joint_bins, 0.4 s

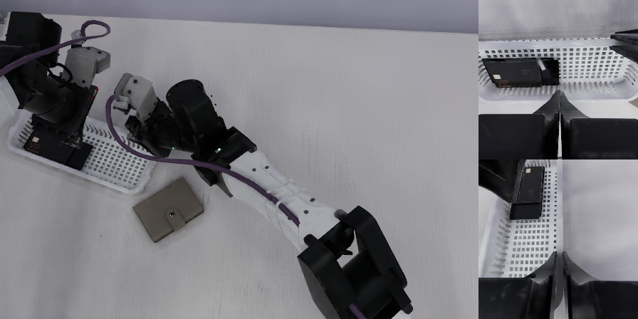R joints 41 153 124 4 -29 -12, 469 209 46, 27 89 -35, 95 -30 -2, 8. L joints -2 122 106 -60 4 17, 441 294 79, 24 -8 -97, -31 -95 0, 0. Camera 138 0 752, 38 2 -92, 5 -100 0

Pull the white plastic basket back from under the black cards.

128 129 130 125 128 127 0 128 128 127 129 128 128 0
